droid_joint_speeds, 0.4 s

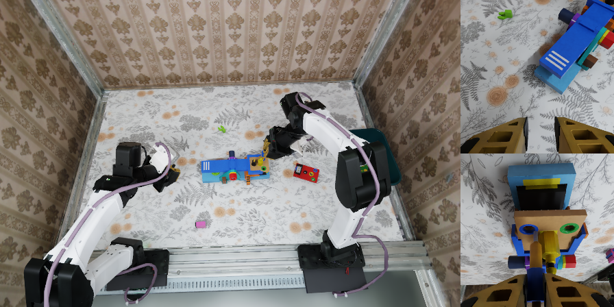R joints 13 104 79 -58 -31 107, 324 -124 124, -3 52 -85, -100 -2 2, 13. L joints -13 58 36 -26 28 28, 261 179 150, 50 -56 -67, -74 -67 1, 21. Camera -138 -9 939, 49 1 -87, -3 -100 -2

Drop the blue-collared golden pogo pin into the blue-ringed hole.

[0.00, -0.01, 0.00, 0.00, 0.00, 0.00, 1.00, 0.00, 0.00, 0.00, 0.00, 0.00, 0.00, 0.79]
